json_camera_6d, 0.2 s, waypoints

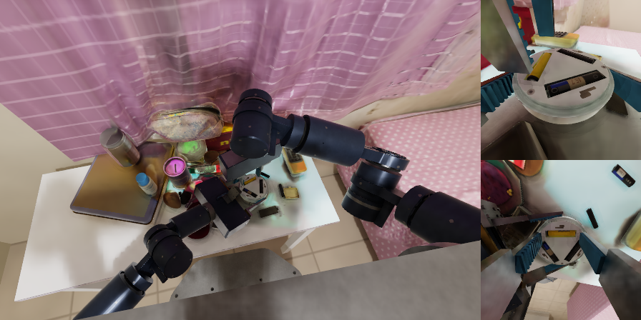R 28 51 685, 0 50 86, 87 -42 24, 50. L 36 90 710, 74 -30 61, 61 69 -40, 91. Base. Head -10 60. Camera 701, 0 -50 -87
{"right": {"position": [0.028, 0.051, 0.685], "rotation": [-0.489, -0.753, 0.440, 0.872, -0.424, 0.243], "gripper": 0.050}, "left": {"position": [0.036, 0.090, 0.710], "rotation": [0.295, -0.665, -0.687, 0.606, 0.686, -0.403], "gripper": 0.091}, "base": [0.000, 0.000, 0.000], "head": [-0.173, 1.047]}

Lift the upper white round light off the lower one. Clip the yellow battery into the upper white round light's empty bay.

{"right": {"position": [0.027, 0.055, 0.688], "rotation": [-0.487, -0.752, 0.444, 0.873, -0.420, 0.247], "gripper": 0.050}, "left": {"position": [0.036, 0.090, 0.710], "rotation": [0.294, -0.665, -0.686, 0.608, 0.684, -0.403], "gripper": 0.075}, "base": [0.000, 0.000, 0.000], "head": [-0.172, 1.046]}
